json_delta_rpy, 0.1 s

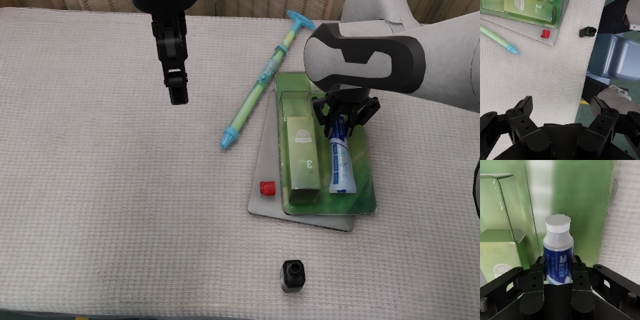R 570 -138 57, -26 0 -97, 10 -99 -3, 27. L 441 139 378, -27 -4 -96, -93 -24 27, 80. Camera 103 26 840, 44 4 -90, 9 -100 0

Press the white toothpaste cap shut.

{"right": {"rotation": {"roll": -0.2, "pitch": 0.1, "yaw": 0.0}, "grip": 0.00}}
